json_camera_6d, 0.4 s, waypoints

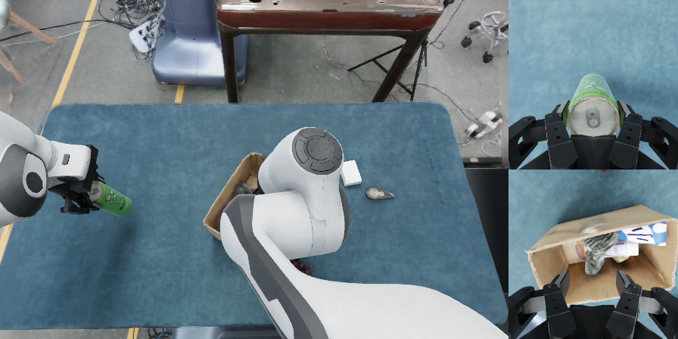R 21 52 690, -19 23 95, -68 67 -30, 56. L -380 58 704, 10 39 92, 4 92 -39, 54. Camera 875, 1 -39 -92
{"right": {"position": [0.021, 0.052, 0.690], "rotation": [0.710, 0.703, -0.034, -0.679, 0.672, -0.297], "gripper": 0.056}, "left": {"position": [-0.380, 0.058, 0.704], "rotation": [0.994, -0.077, -0.080, 0.039, 0.919, -0.391], "gripper": 0.054}}

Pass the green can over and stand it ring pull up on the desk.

{"right": {"position": [-0.010, 0.045, 0.721], "rotation": [0.597, 0.783, -0.177, -0.797, 0.552, -0.245], "gripper": 0.056}, "left": {"position": [-0.394, 0.072, 0.764], "rotation": [1.000, -0.019, 0.016, 0.024, 0.917, -0.398], "gripper": 0.014}}
